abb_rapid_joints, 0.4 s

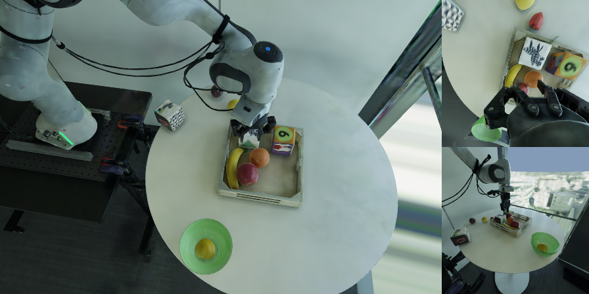R joints 23 33 -25 -101 15 130 67, 657 12 135, -2 -3 -100, 96 29 -2, 54. Camera 638 -479 874, -8 51 -86, 99 17 1
MoveAbsJ [23.5,33.2,-24.6,-100.9,14.8,129.7,66.8], vmax, fine, tool0;
g_MoveTo 54.4;

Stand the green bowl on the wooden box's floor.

MoveAbsJ [19.0,30.2,-25.4,-104.6,10.0,128.9,49.7], vmax, fine, tool0;
g_MoveTo 36.4;
